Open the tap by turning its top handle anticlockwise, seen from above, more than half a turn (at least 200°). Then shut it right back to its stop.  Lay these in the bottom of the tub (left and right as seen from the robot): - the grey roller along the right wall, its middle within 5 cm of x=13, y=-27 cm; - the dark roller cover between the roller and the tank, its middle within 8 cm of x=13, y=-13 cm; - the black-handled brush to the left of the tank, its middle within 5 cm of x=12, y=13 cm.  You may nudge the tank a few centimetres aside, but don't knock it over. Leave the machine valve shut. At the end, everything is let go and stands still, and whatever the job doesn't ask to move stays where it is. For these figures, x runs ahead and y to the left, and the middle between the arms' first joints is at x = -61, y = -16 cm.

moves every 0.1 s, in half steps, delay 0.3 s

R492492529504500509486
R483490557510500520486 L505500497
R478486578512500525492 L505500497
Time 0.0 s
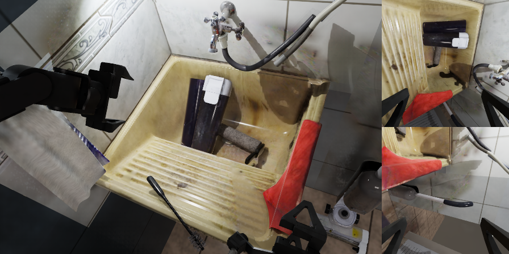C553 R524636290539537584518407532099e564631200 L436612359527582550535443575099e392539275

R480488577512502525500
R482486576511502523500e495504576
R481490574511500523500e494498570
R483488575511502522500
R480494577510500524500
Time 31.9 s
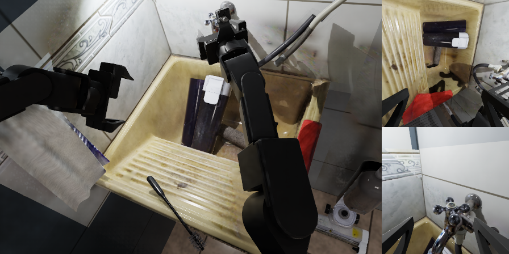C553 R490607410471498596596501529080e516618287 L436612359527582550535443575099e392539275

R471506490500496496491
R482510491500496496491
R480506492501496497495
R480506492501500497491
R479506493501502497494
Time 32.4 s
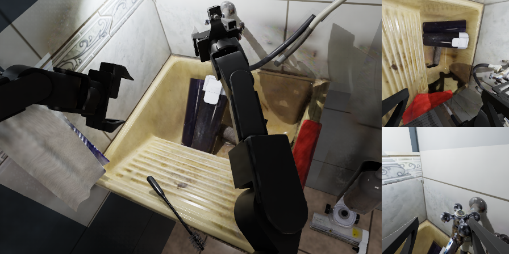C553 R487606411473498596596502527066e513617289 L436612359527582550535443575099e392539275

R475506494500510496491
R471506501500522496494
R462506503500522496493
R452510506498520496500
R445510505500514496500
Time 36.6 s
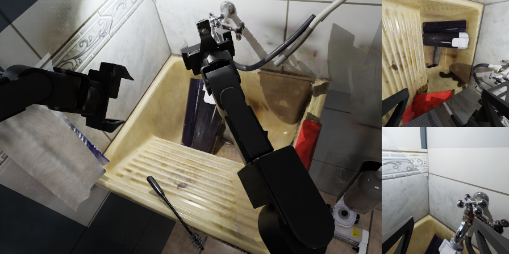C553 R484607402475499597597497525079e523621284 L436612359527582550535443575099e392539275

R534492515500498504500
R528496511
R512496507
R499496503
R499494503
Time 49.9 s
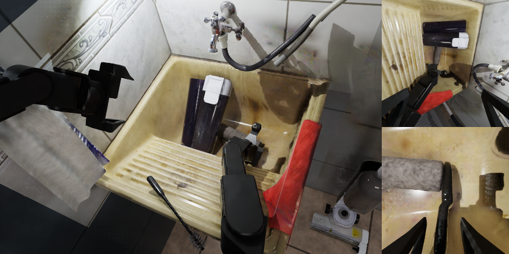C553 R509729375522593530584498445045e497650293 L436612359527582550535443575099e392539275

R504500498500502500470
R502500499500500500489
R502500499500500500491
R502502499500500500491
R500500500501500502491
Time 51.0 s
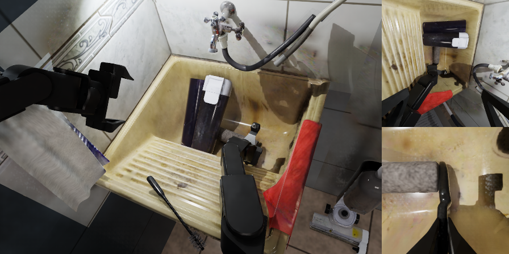C553 R508729375522593530584498445010e497650293 L436612359527582550535443575099e392539275

hold
R516488505502504495491
R528474511506508490491
R535466512507510488491
R537456515508508485491
R543450519509508482491
R542448517510508484491
R537450502504516489491
R530448490498522496491
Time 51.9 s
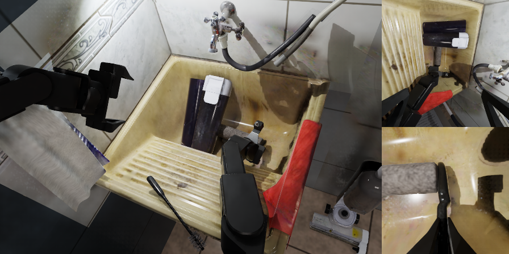C553 R513726376530590532580495440010e497649293 L436612359527582550535443575099e392539275

R524448486497524499491
R516448488497522499491
R511450486496522502491
R508452485496524502491
R501436484503524505491
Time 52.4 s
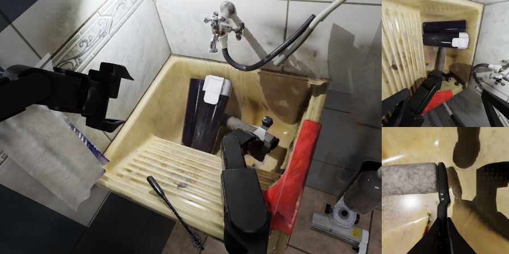C553 R519717373539589524568490427010e499644293 L436612359527582550535443575099e392539275

R492420484506524508491
R481410485508516512491
R477408480509514509491
R479420479504502518491
R486428480502490526491
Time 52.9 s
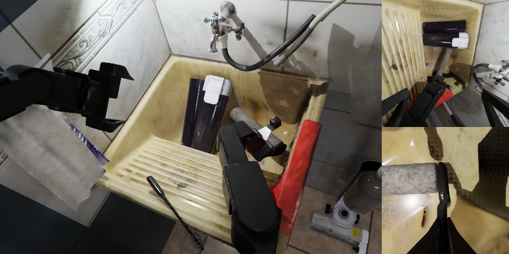C553 R520706365538592512549491413010e505638292 L436612359527582550535443575099e392539275

R500420473502488523491
R507414465502490523491
R503412461502488521491
R495414458503488521491
R497444475512484501491
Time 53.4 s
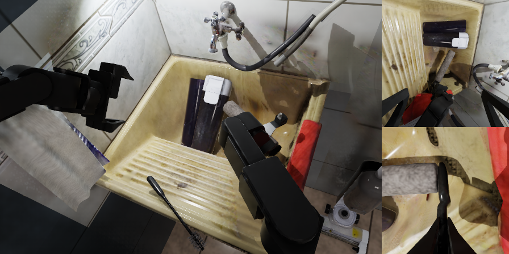C553 R516690357518598511549501413010e520628286 L436612359527582550535443575099e392539275

R501476493519480484491
R494498496519480480491
R488506493518480482491
R489506487519480484491
R488500486521480483491
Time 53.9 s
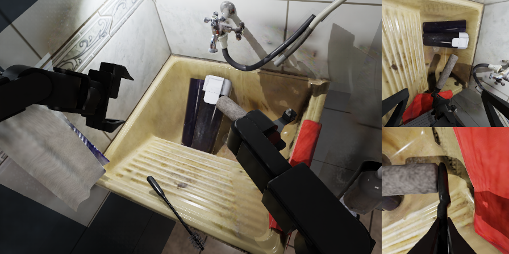C553 R517677350513597520558509419010e533622276 L436612359527582550535443575099e392539275

R486496480523480482491
R478492477523478484491
R474494470522480485491
R476492469520482486491
R479492479513486491491
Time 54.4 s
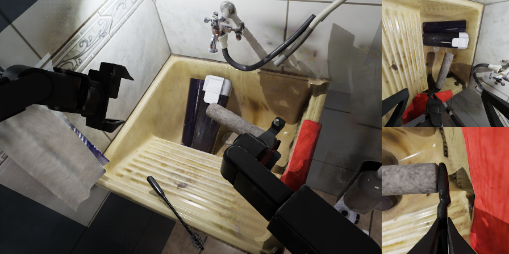C553 R515679347524589539572510431010e539630271 L436612359527582550535443575099e392539275

R485492483511490495491
R492488488513494494491
R493492486509494496491
R494492487509494496491e508498489
R495492489509494496491
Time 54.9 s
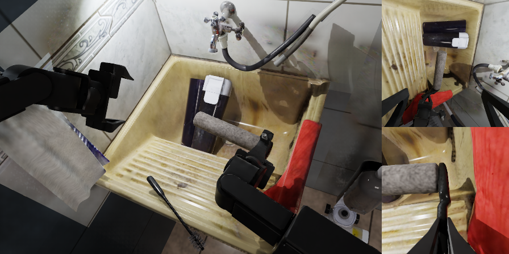C553 R510679341526581552581511442010e543635266 L436612359527582550535443575099e392539275

R496494487506494495491
R497492490508496494491
R499498494505498496491
hold
hold
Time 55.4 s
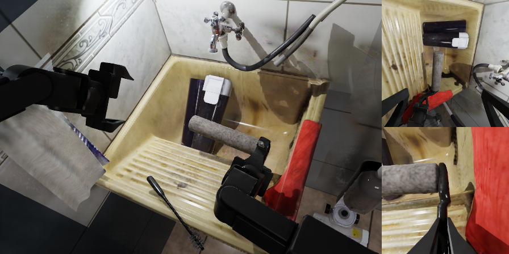C553 R509677338527577558583512446010e545636264 L436612359527582550535443575099e392539275

hold
hold
hold
hold
hold
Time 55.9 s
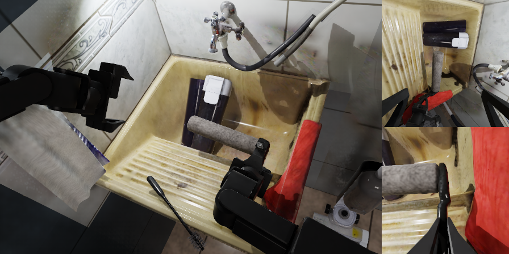C553 R508677337527576560584512447010e545636263 L436612359527582550535443575099e392539275

hold
L506506508e506502508
L523526524503502505500e520512532
L547558546505504511500e542526567
L579596561506508513500e566546599
L601624566506510513500e582566613
L618642558507510510500e589586619
L624658548507508505500e587604618
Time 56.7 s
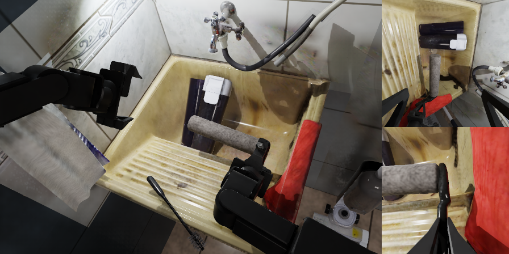C553 R509677338527575560584512447010e545636263 L441619365525581553537442572099e396543283

L620670530503508501500e583618611
L613670512499506498500e574626597
L598658499498502496500e563624578
L582634491499500494500e551612559
L561602488499498494500e539588539
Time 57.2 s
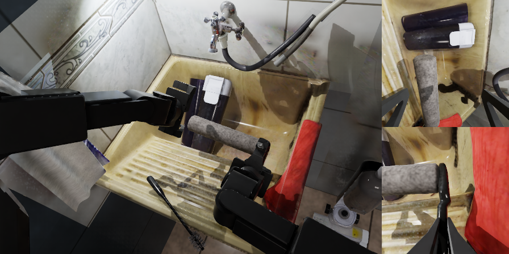C553 R509677338527575560584512447010e545636263 L467656378523579557545440566099e414565310

L539560490e523554520
L523520498e512522505
L515498504
L513492505
L512492501
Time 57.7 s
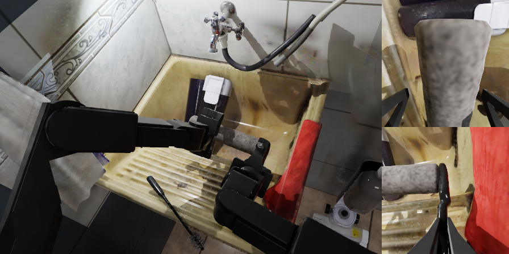C553 R509677338527575560584512447010e545636263 L480683376524580555543440568099e424586323

L513494498
L513494498
L509496500
L505496502
hold
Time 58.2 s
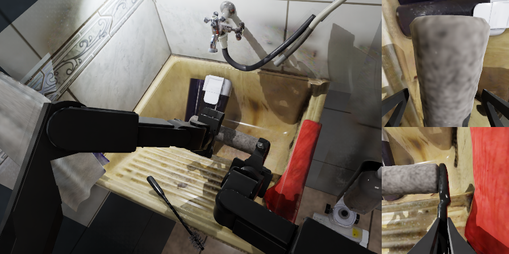C553 R509677338527575560584512447010e545636263 L481683376524579556542439568099e424587323

L501498502500500500460
L500500500500500500460
L502500499500500500460
L501502497500500500460
L500500500500500500460
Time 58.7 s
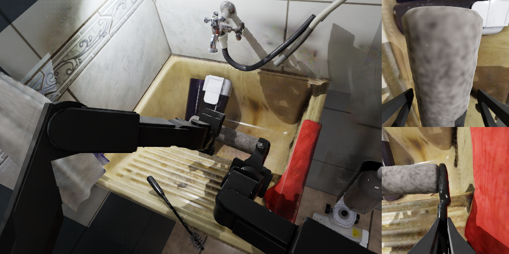C553 R509677338527575560584512447010e545636263 L481682377525579556542439567076e425587322

L500500500500500500460
L500500500500500500460
L500500500500500500460
hold
hold
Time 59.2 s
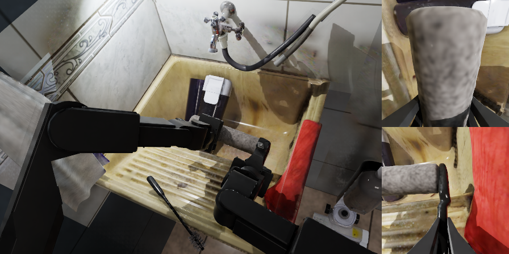C553 R509676338528575560584512447010e545636263 L482682377525579556542439567047e425587322

hold
hold
R497500499500500500531
R498500501500500500531
R498500501500500500525
R498500501500500500506
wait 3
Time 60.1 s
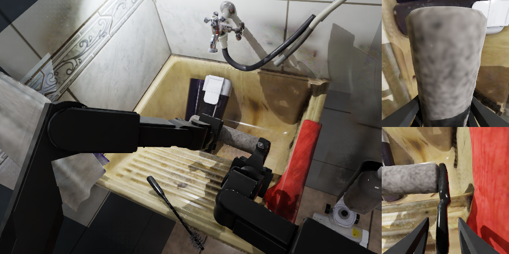C553 R509676338528575560584512447039e545635263 L482682377525579556542439567047e425587322

R495468494500486500495
R494436487499474498495
R505430488504470494516
R511450495505468493519
R506490499498466496517
R511502504497466495507
R520494517500470496509
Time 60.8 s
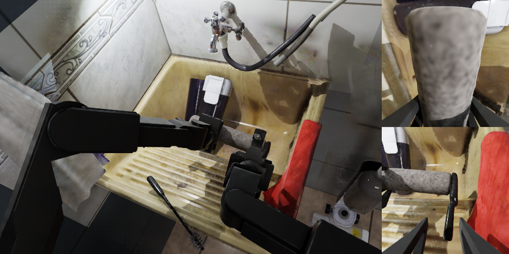C553 R507665338516573566593512464046e549625258 L482682377525579556542439567047e425587322

R529492528502472495506
R535496534499474494509
R535500534499474494506
R533496540502474495509
R535500536500474496506
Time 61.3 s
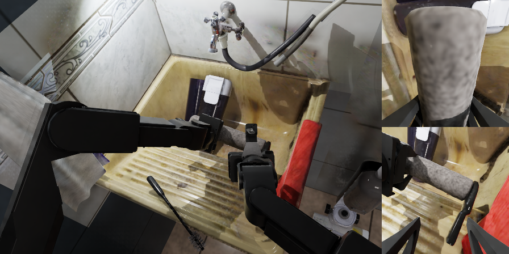C553 R503665341493574567600509500063e554621250 L482682377525579556542439567047e425587322

R536502533500474496506
R535500534500476496500
R532504533499474494500
R528506535499472494500
R519510540500472496500
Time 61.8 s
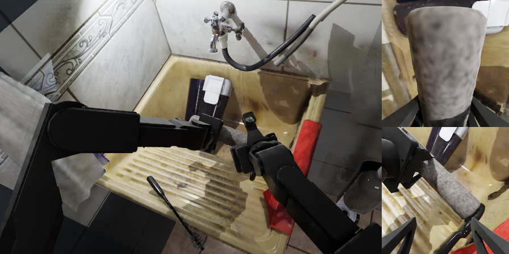C553 R504665347473574562594507533073e554619250 L482682377525579556542439567047e425587322

R517514539502472495500
R518520538500472496500
R518524536498472496500
R516528537499472494500
R511530532499472494500
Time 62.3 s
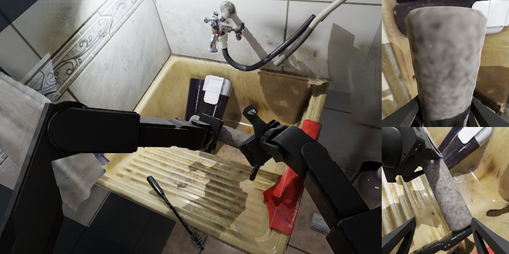C553 R507666353458575552579503561074e550619256 L482682377525579556542439567047e425587322

R503544530498476496500
R496552529498480496500
R496546520496488497500
R495536516497496499500
R496528511
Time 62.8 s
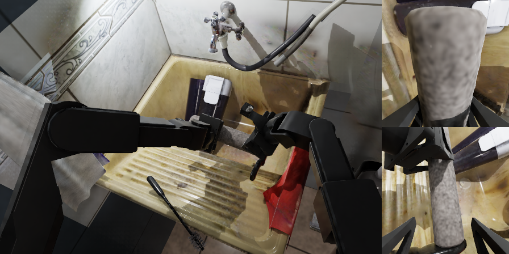C553 R506671358447576538557499582074e541620268 L482682377525579556542439567047e425587322

R491530509497498499500
R486528507497494499500
R487522509
R490520507497498499500
R493522504
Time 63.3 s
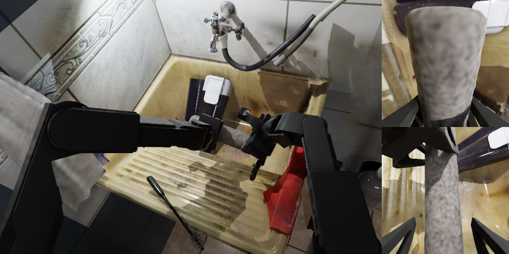C553 R505678361445576534552499585074e535623274 L482682377525579556542439567047e425587322

R492524506499498498500
R490520503
R495514503
R495510503
R496508502
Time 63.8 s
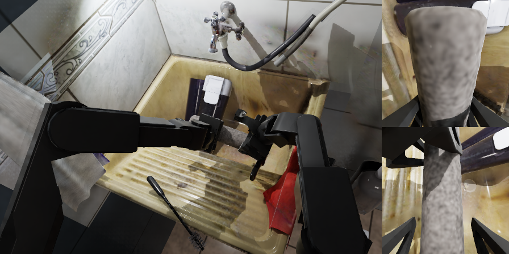C553 R503681362445577533550498587074e532624277 L482682377525579556542439567047e425587322

R496508500
R496508500
R496508500
R496508500
R497506499
hold
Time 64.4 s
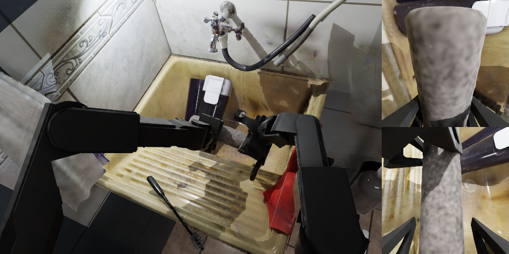C553 R503682363445577533550499587074e531625278 L482682377525579556542439567047e425587322

hold
R500500500498500501460
R500500500500500500460
R501500502501500502460
R499500498500498500460
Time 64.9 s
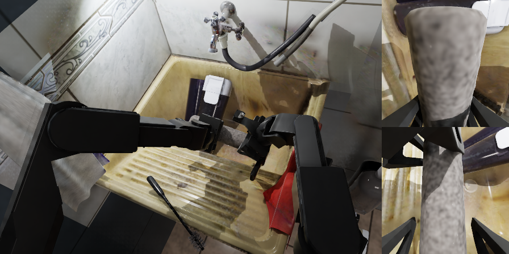C553 R502682362445577532550499587067e531625278 L482682377525579556542439567047e425587322

R500500500500500500460
R500500500500500500460
hold
hold
hold
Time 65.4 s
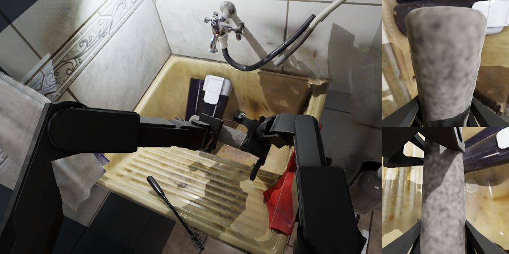C553 R502683362445577532549499587048e531625278 L481682377524579556542439567047e425587322

hold
L500500500500500500534
L500500500500500500534
L500500500500500500530
R499492503 L500500500500500500510
R501494502
R502492504
R500492504
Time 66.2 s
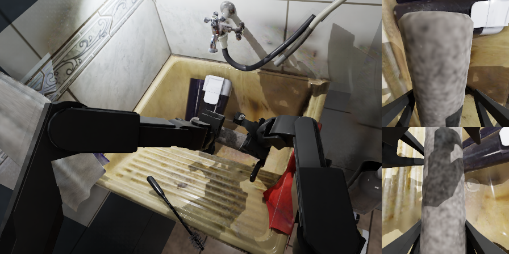C553 R502684362445577531549500587048e531626278 L481682377524579557542439567078e425587322

R500492504
R499492503
R498492501
R500496500
hold
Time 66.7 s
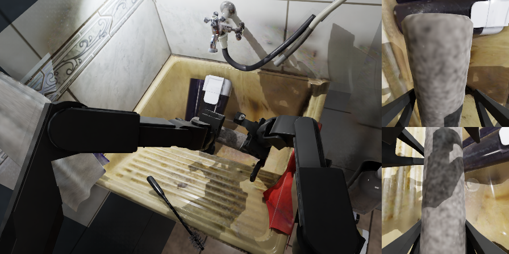C553 R502684362445577531550500587048e531626278 L481682377524579557542439567078e425587322

R507512510494510492490
R517524521489520483490
R513532518487522482490
R511530513486524485490
R512526512491526491490
